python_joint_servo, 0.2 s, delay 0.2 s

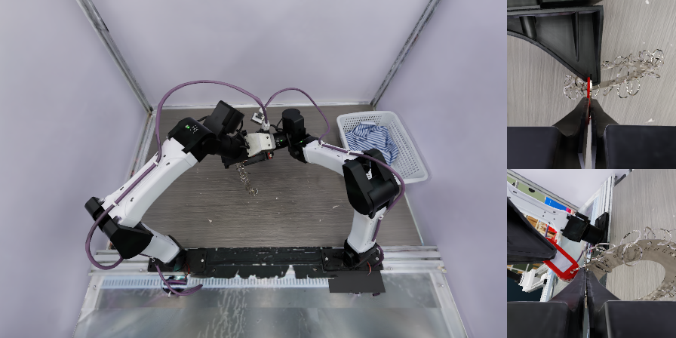R joints 30 110 73 23 -76 41, 283 53 217, -28 96 -5, 56 12 -82, 2. L joints -41 88 97 -66 8 40, 265 68 260, 31 -47 -83, -95 -18 -25, 3. Camera -112 15 856, 49 2 -87, 0 -100 -3
right.servo_j([0.517, 1.918, 1.267, 0.400, -1.326, 0.721])
right.gripper.move(0.002)
left.servo_j([-0.721, 1.536, 1.693, -1.144, 0.145, 0.693])
left.gripper.move(0.003)

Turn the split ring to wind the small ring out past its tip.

right.servo_j([0.513, 1.930, 1.285, 0.394, -1.354, 0.716])
right.gripper.move(0.000)
left.servo_j([-0.727, 1.531, 1.684, -1.138, 0.110, 0.681])
left.gripper.move(0.000)
